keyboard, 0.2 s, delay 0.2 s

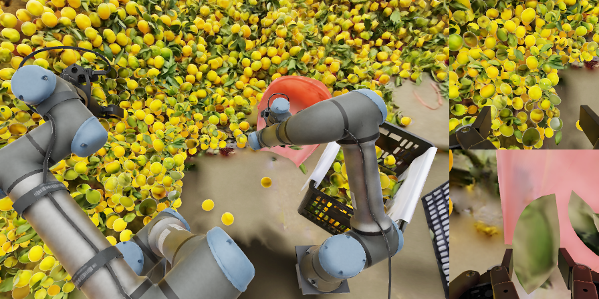R 231 1161 808, -2 100 10, 97 0 23, 48. L -363 631 525, 1 88 47, 100 -2 3, 87. Camera 1239, 0 84 55, 100 0 0

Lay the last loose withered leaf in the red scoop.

R> d11 f7 w6 e1 x1
